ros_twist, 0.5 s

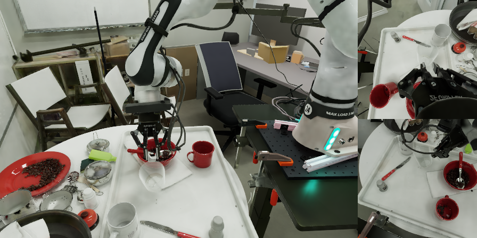R 539 2 154, -6 53 -85, 100 4 -5, 27. Camera 469 560 626, -3 -86 -51, -100 4 0

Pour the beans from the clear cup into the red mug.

twist: {linear: {x: 0.053, y: 0.021, z: -0.088}, angular: {x: 0.44, y: -0.03, z: 0.03}}
gripper: {position: 0.000}
